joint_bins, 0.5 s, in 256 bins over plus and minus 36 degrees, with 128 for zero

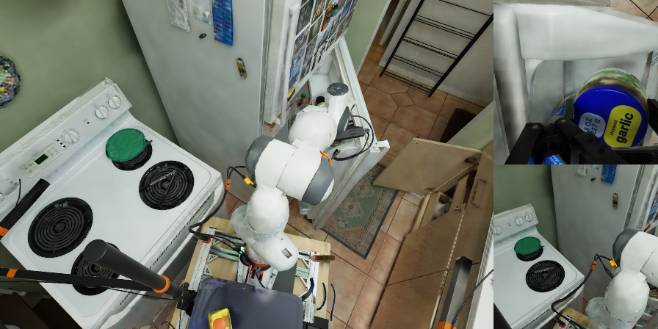R joints -30 0 10 -128 -15 142 -26, 543 -224 167, 16 -24 -96, -25 93 -28, 73. Camera -249 -5 1138, 50 12 -86, 24 -97 0

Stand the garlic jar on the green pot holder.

129 98 119 148 186 58 81 95
